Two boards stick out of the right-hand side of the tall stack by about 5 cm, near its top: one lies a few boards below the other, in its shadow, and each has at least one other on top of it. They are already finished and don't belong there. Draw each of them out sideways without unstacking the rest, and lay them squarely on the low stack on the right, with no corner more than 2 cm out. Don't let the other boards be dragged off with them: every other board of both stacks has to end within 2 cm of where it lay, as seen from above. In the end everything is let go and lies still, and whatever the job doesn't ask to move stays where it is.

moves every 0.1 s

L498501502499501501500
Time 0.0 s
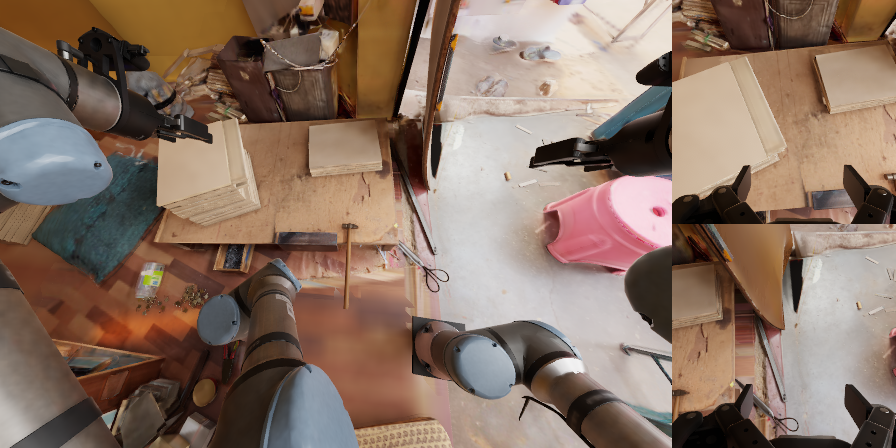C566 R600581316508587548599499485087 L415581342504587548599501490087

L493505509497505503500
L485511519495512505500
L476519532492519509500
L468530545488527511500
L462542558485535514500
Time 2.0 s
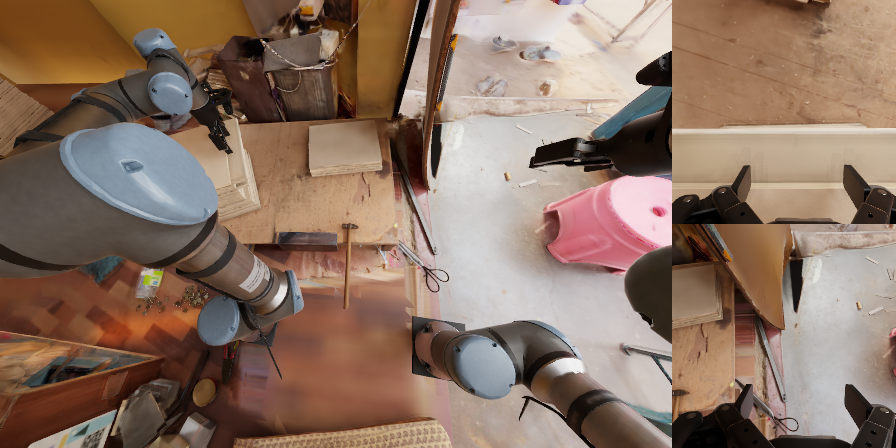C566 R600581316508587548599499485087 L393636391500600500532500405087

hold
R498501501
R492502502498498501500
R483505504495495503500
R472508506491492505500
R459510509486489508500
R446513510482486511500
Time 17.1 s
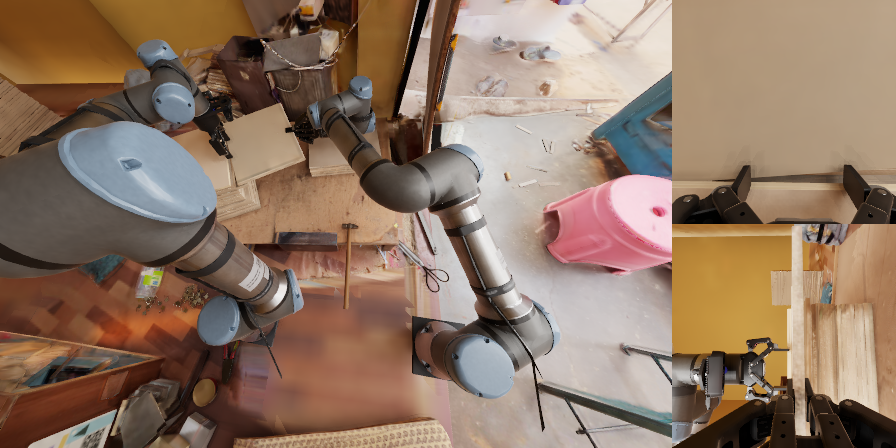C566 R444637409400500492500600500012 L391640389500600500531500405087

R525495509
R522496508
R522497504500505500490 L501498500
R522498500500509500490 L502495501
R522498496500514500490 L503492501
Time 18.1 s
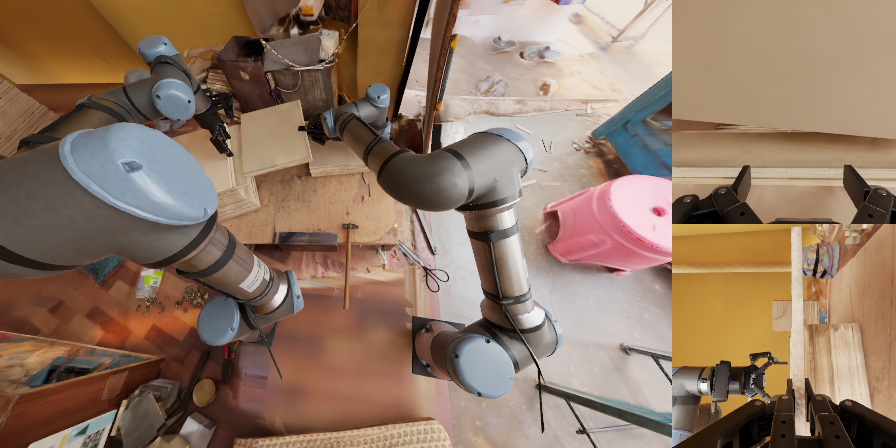C566 R457637409401500512500600499012 L393638390500600500532500405087

R519497491501517500490 L513498505
R520497491501517500490 L514499505
R521497491501519500490 L516499506
R518497493501516500490 L513500505
R519497492500517500490 L514500505
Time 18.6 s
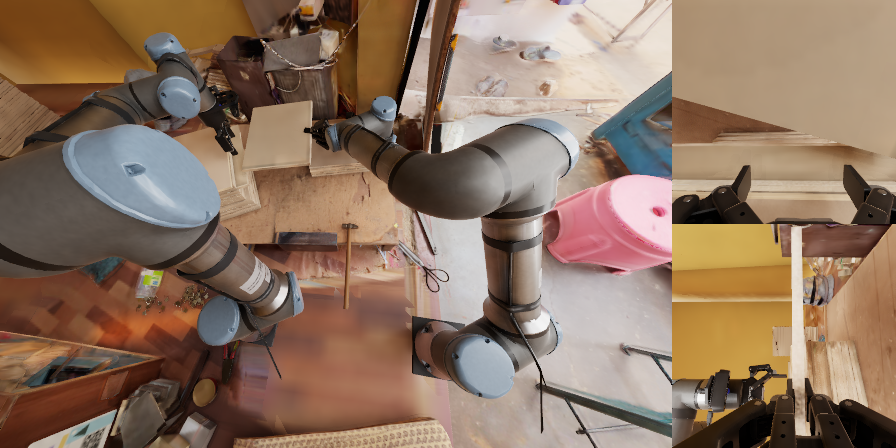C566 R463637407404501529501600500012 L397638391500600500532500405087

R519497492500518500490 L515500506
R521497491500519501490 L516500506
R522497491500521501490 L518499507
R524497491501522501490 L519499507
R523497491501522500490 L519499507
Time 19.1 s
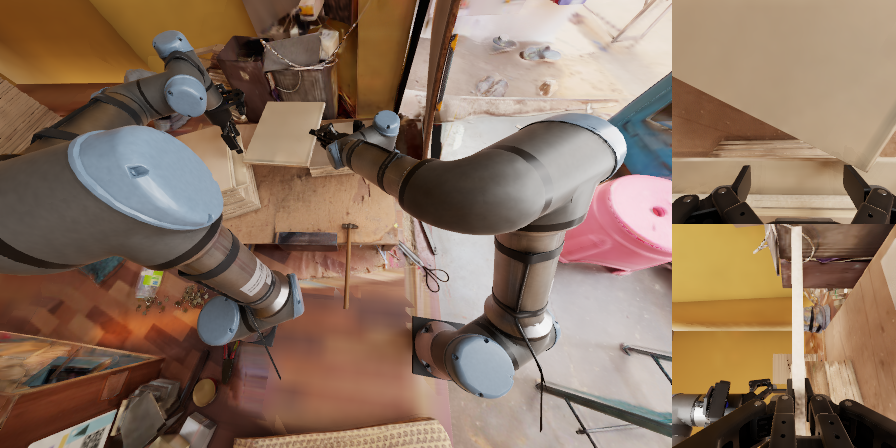C566 R468637405412500548500600499012 L402638392500600500532500405087

R524499491501522500490 L519500507
R524501491500523500490 L519500507
R523503491500522500490 L518500507
R522506491500522500490 L518500507
R521509491500521500490 L518499506
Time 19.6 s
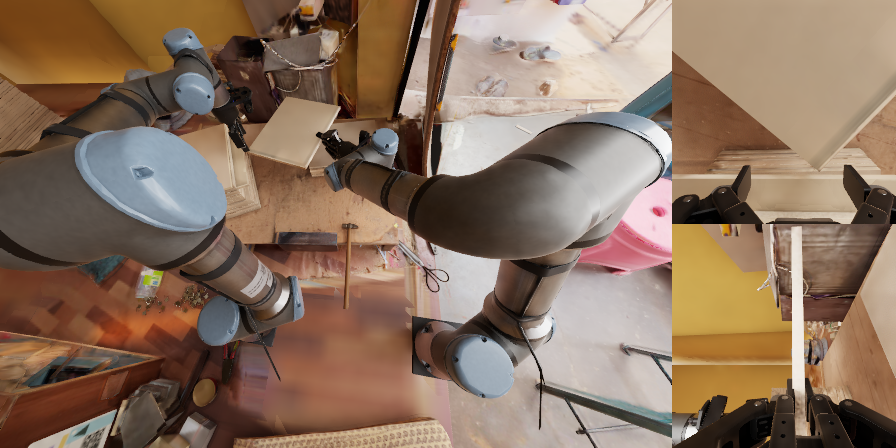C566 R475638402426501567500600499012 L407638394500600500532500405087

R521511491501521500490 L517499506
R517510493501517500490 L515499505
R517511493501517500490 L514500505
R517511493501517501490 L514500505
R517513493500518501490 L515500506
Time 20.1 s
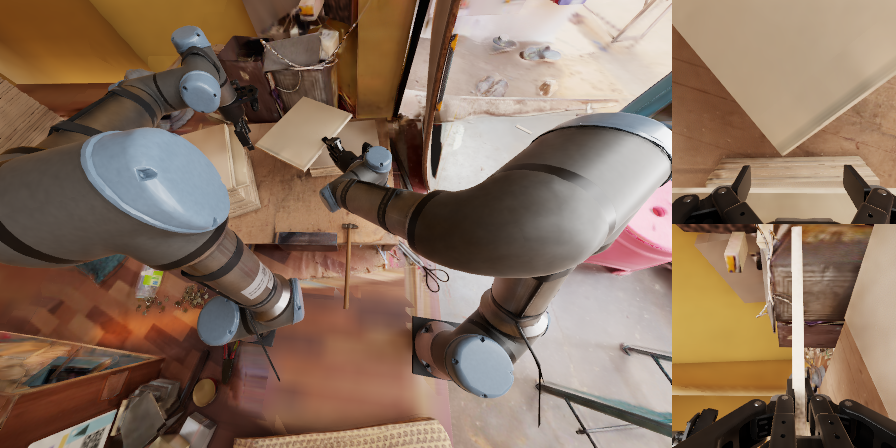C566 R480642400440501580501600500012 L412638396500600500532500405087

R515511494500516501490 L514500505
R515512494500516501490 L514500505
R516513494500517500490 L515500505
R516514493501518500490 L515500506
R515512494501516500490 L514499505
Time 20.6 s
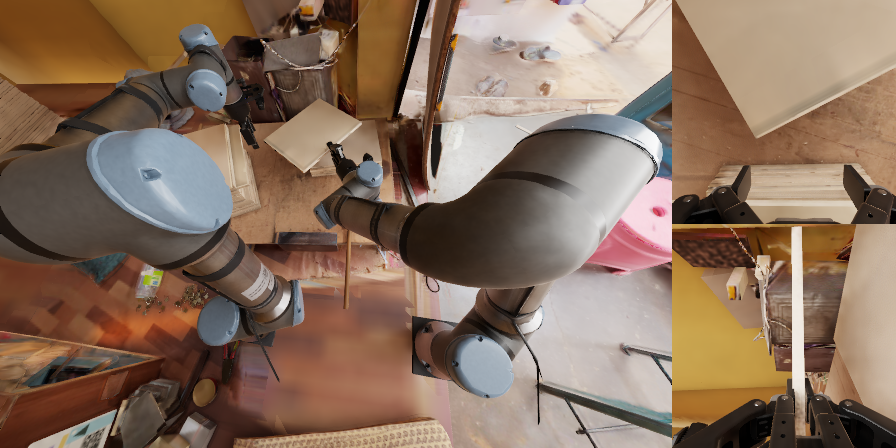C566 R485646399455500589500600500012 L416638397500600500532500405087

R515513493501517500490 L514499506
R515516493500517500490 L515499506
R516518493500518500490 L516500506
R514516494500516500490 L514500505
R514516494500516500490 L510500504
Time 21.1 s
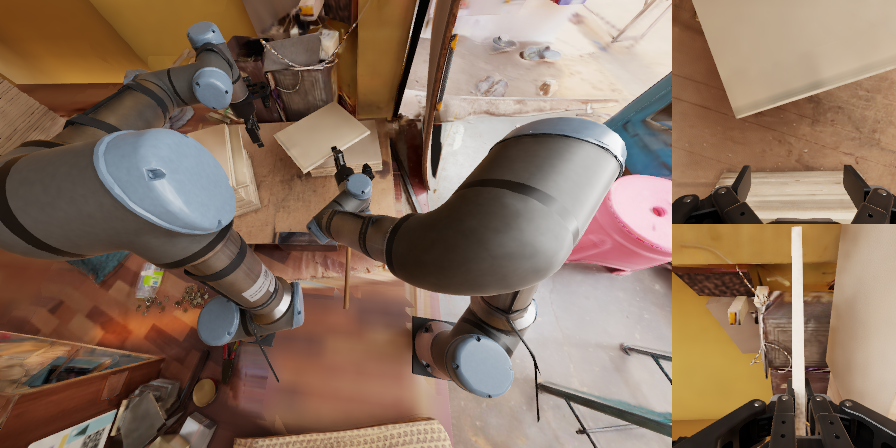C566 R489651397471500596500600500012 L420638399500600500532500405087

R514516494500516500490 L506500503
R514516494500517500490 L504500502
R513516494500516500490 L502500501
R512515494500516500490
R511513495500514500490
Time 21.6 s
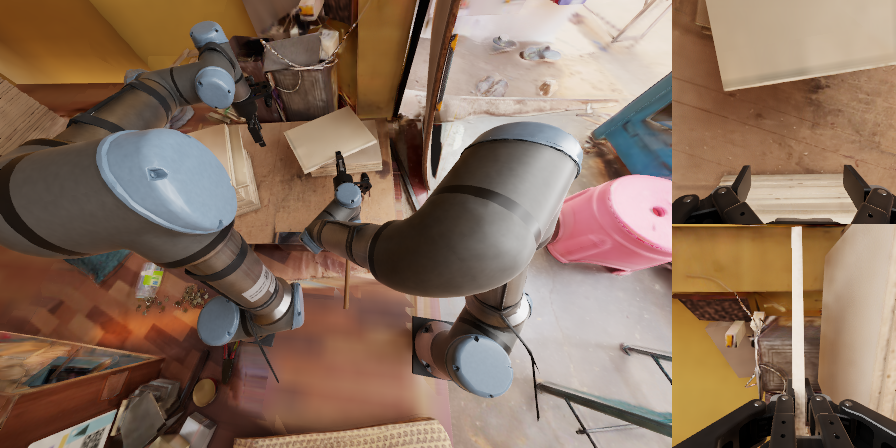C566 R493656396488500599500600500012 L422638399500600500532500405087

R510512496500513500490
R509511496500512500490
R508510496500511500490
R507509497500510501490
R506508497500508501490
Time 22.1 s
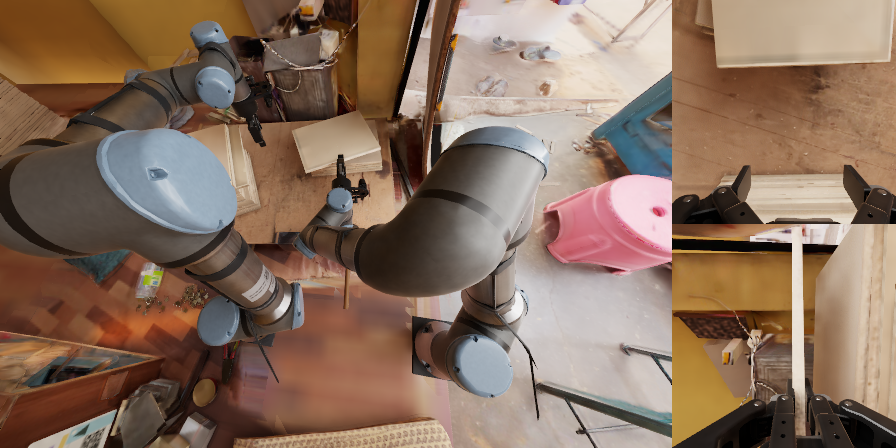C566 R496659395500500600501600500012 L422638399500600500532500405087

R505507497500507501490
R505506498500507500490
R504506498500506500490
R504505498500506500490
R504505498500505500490
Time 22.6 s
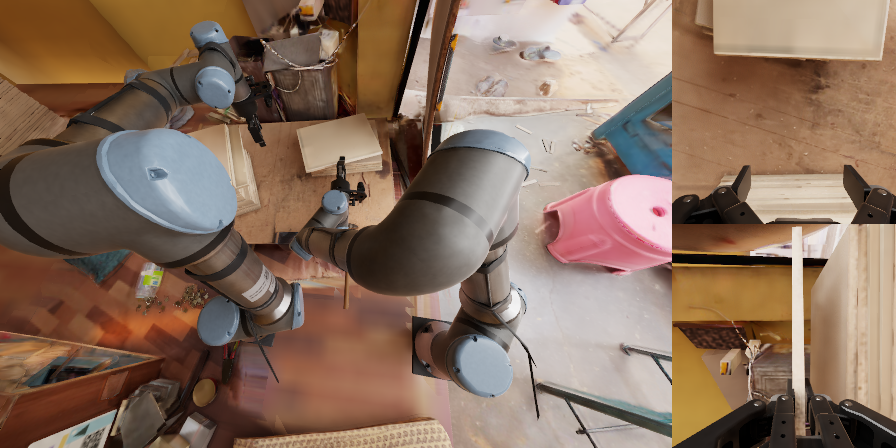C566 R497661394507500600500600500012 L422638399500600500531500405087

R503504498500505500490
R503504498500505500490
R503504499501504500490
R503504499501504500490
R503503499500504500490
